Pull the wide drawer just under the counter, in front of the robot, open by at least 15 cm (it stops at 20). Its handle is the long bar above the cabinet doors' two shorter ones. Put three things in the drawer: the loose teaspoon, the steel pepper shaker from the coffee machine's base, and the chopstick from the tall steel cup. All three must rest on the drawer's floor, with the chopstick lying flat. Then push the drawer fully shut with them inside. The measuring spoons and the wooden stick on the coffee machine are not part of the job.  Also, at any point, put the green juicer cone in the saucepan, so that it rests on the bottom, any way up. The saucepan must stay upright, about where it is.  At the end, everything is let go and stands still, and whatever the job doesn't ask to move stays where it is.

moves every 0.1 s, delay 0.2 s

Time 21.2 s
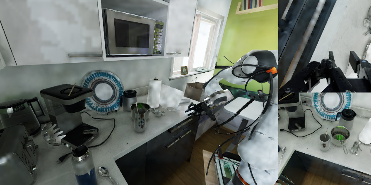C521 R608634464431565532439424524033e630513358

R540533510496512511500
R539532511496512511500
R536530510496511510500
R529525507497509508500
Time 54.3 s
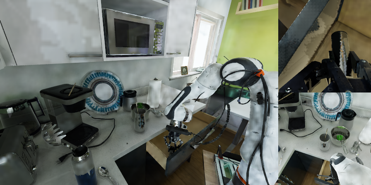C521 R558673397480586453408500539032e608520369

R496514507
R496512507
R496511506
R496510506
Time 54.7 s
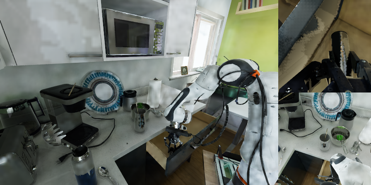C521 R558675397480586453408500539032e607521371

R496508506
R496507506
R496505507502500499514
R496505507502500499512
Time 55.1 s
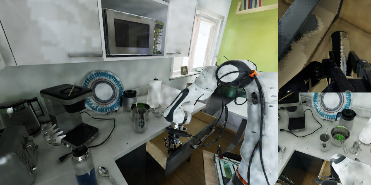C521 R558676397480586453408500539032e607522372

R497504505501500499512
R499504504501501499506
R501503502
R502502501
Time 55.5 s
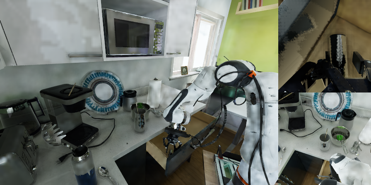C521 R557677398480586454408500539044e606523373

hold
hold
hold
hold
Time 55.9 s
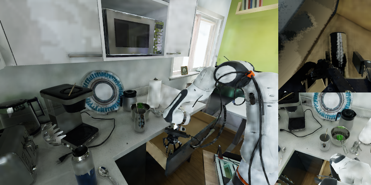C521 R557678399480587454408500540044e606523373

hold
hold
hold
hold
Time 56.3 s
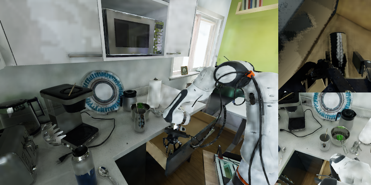C521 R557678399480587454408500540044e606523372

hold
R502490497
R504481495
R504467495
R505455493
R506440492
R508431492
R503428488500495499500
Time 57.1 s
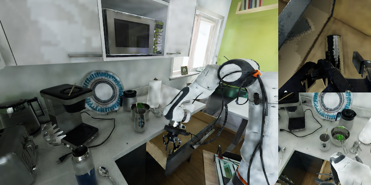C521 R556669400479586454409499541044e609519366

R498430483501492498500
R488448476502488498500
R479466471503484498500
R476482470503483497500
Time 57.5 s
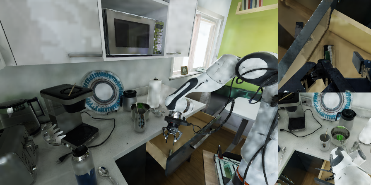C521 R553650397480587454407498537044e614513355

R472491470503482497500
R471494472503481498500
R472494476503482498500
R470493477503482499500
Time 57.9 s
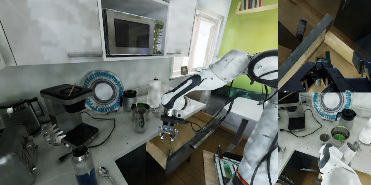C521 R543645388488589455402497520044e614512348

R469492477504482499500
R470493478503483499500
R469492477504482499516
R469492476504482499516
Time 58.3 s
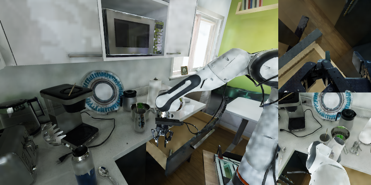C521 R533642380495591458400495503044e612512347

R470492477504483499513
R469491476504483499500
R468491476504482499500
R470491478504483499500
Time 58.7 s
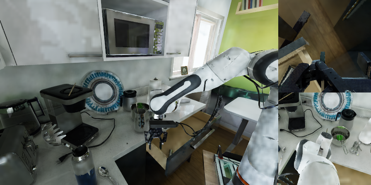C521 R523639372500593463401494486060e609512345

R469491477504483500500
R469491476505483500500
R470492477505484500500
R469492476505483500500
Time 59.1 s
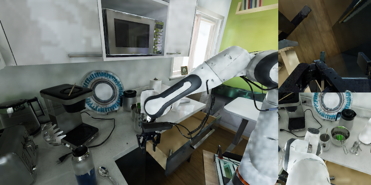C521 R512636364503595468405493470060e606513345

R468493475506483501500
R469493477506484501500
R468494476506484501500
R467494475507483502500
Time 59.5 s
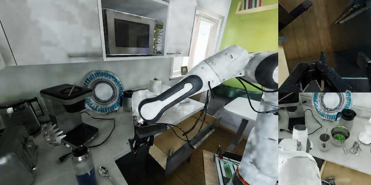C521 R503632355505597475411493454060e603514344

R469495477506484502500
R468493476507484502500
R466492476508484503500
R467492477508485503500
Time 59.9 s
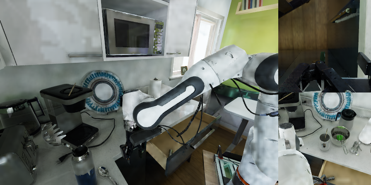C521 R494629346505598482420493440060e599515343

R466490477507485503500
R467489480507486503500
R469490484507488502500
R475492489506490501500
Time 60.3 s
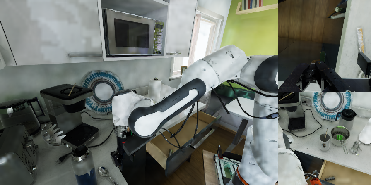C521 R485626337502600491430494428060e595517342

R480500492505492500500
R484506496504494499500
R487510498503495498500
R489510499503496498500
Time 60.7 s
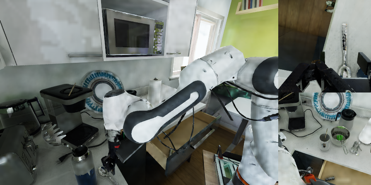C521 R478624333499600496437496423060e592519342

R490509499503496498500
R491508499503497499500
R491507500503497499500
R492507500503497499500
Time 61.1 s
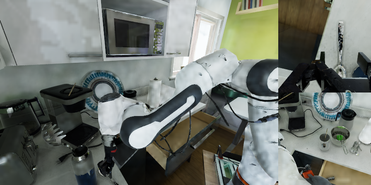C521 R475626331499600497439498421060e589521343

R493506501502497499500
R494505503
R496503505
R497502506
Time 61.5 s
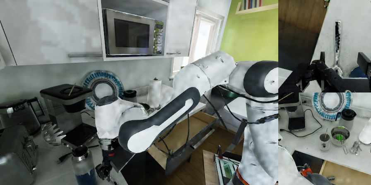C521 R474627330500600498441498419060e587522343

R498502505
R498502505
R499502505
R500502503
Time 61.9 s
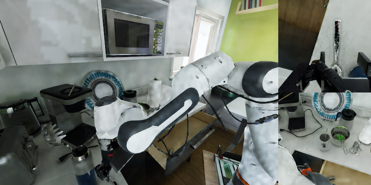C521 R473628330499600499441499419060e586522343

hold
hold
hold
hold
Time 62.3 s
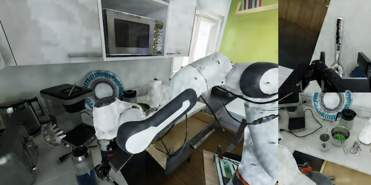C521 R473628331500600500442500419060e585523344

hold
hold
R502508498500500500479
R504518496500500500479
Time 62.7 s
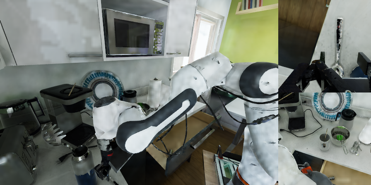C521 R473628331500600500442500419060e585523344

R504527496500500500483
R503533496500501501493
R501529496
R500523497
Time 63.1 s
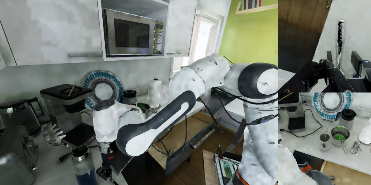C521 R474633330502600500442501418039e584524344

R499516498
R499511499
R499507499
R499506500
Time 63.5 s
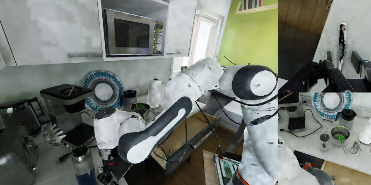C521 R474639330502600499442501418040e582526345

R499505500
R499505500
R499505500
R499505500
R500504500
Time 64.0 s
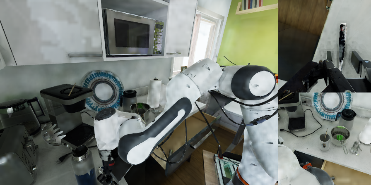C521 R474639330502600499442500419040e581526345

hold
R501499500501500501460
R501498500501500500460
R501497501500500500463
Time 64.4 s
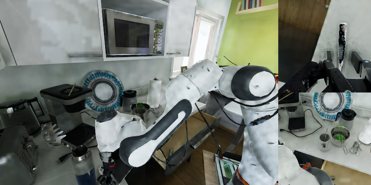C521 R474641329500600499441500419037e581526345

R502497501500500500473
R502497501500500500482
R502497501500500500491
R502498500500500500491
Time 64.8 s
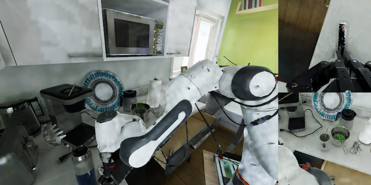C521 R473641330500600500441500419008e581526345

R502499500500500500491
hold
hold
hold
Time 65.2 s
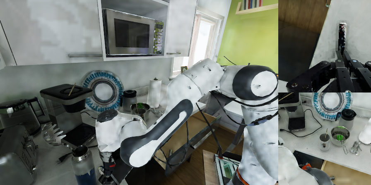C521 R474640330500600500441500419008e582525345

hold
R499499500
R499498500
R499490499
R499483499
R500471499
R501461499
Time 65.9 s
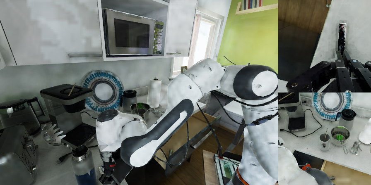C521 R474639330499600501441500419008e583524344

R502468498
R502478497
R502490497498498498491
R501498497498498497492
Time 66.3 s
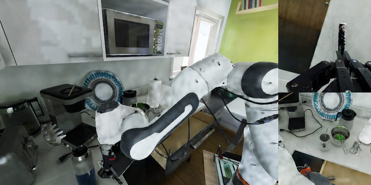C521 R474630330498600502440500420008e586522343

R501501497497498497492
R499500497498498498491
R497500498
R496501498
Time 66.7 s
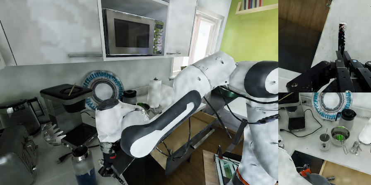C521 R475629330499600501441500419008e587522342

R497502498
R498502499
R499501500
R499500500
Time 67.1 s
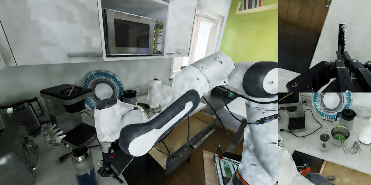C521 R474629330500600500442500419008e586522343

hold
hold
hold
hold
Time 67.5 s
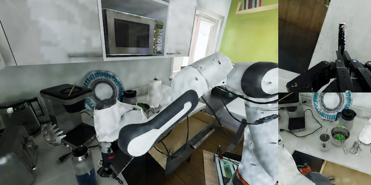C521 R474629330500600500442500419008e586522343

R513498510500505500491
R525497519500509500492
R531496523501511500492
R539497527502514501491
R543499528503515501492
R544502528503516502492
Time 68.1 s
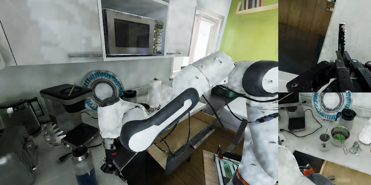C521 R479630335502600498436500423008e589520343

R545503530503516503492
R546503532503517503492
R545502531503517503492
R546501531503517503492
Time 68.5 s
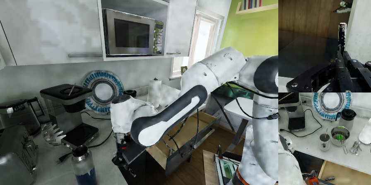C521 R489631342503600498426501433008e597516342

R546501531503517504492
R544500530503517504492
R545500530504517504492
R545500531504518503492
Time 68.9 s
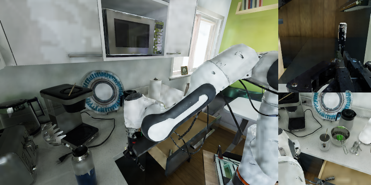C521 R501632351503600498417501444008e605513339

R544500529504517503492
R544500530503517504492
R544501530503517504492
R543501529503517504492
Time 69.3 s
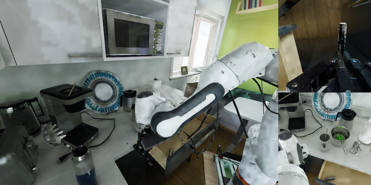C521 R512633359503600499410502457008e612511336

R543501530504517503492
R543501530504517503492
R541501528503516503492
R541502529503517504492
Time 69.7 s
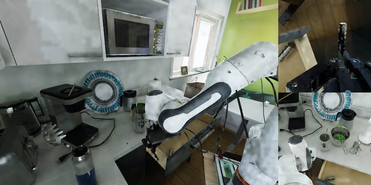C521 R523634368503600499404503471008e619510333

R542503530503517504492
R541503529503517503492
R541504529503517503492
R540504529503517503492
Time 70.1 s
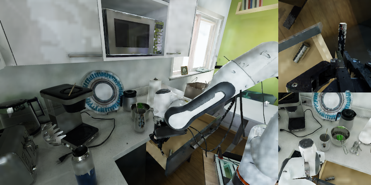C521 R535636377503600499401503485008e623509330

R538505528503516503492
R538505529503516503492
R538506530503516503492
R537506530503515503492
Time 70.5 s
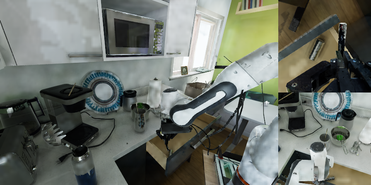C521 R545638386503600499400503499008e626509329

R537507531503515503492
R537507532503515502492
R535507532503514502492
R535506534503513502492
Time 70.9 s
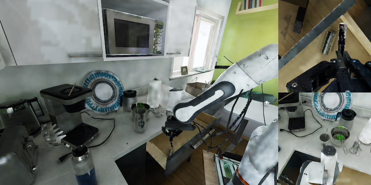C521 R556640395502600498401502513008e628509329

R535506536503512501492
R533506536503511501492
R533508538503510500492
R532510540503509500492
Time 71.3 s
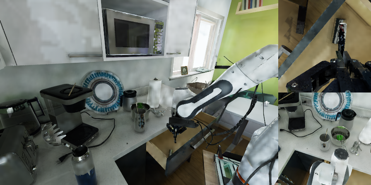C521 R565641404500600498404501527008e628509331

R529510540502508500492
R525519539502507500492
R522527538502506500492
R518530533502504499492
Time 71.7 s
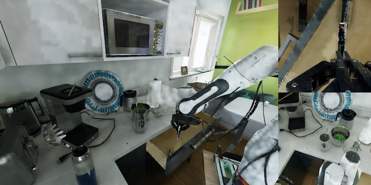C521 R574643414499600498407500536008e627509335

R512539524
R507545516
R503548510
R503550508
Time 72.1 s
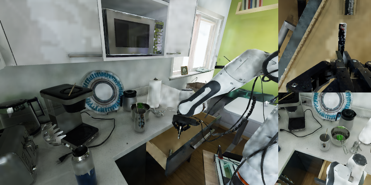C521 R578652420499600498408500540008e622510345

R503550507
R502547506
R502535506
R501530506
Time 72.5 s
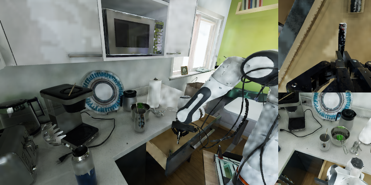C521 R578666421500600498408501540008e616513355

R500525506
R500522506
R500520505
R500517505
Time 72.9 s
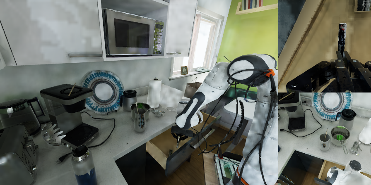C521 R579674421501600498408501540008e611517363

R500514505
R499511505
R499510504
R500510504
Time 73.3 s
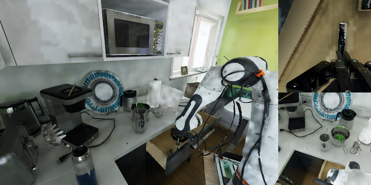C521 R579679421501600498408502540008e609519367

R500509503
R500507503
R500506503
R499504503
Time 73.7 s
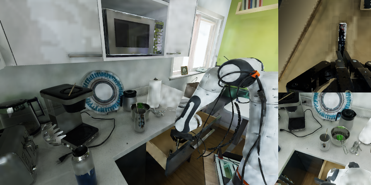C521 R579681421501600498408502540008e608520369

R499502503
R499501503502499501516
R499500503502499501516
R500500503502500501516
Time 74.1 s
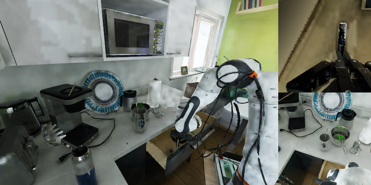C521 R579682422501600498408502540008e608521370

R500501502502500501508
hold
R502501499
R502500498
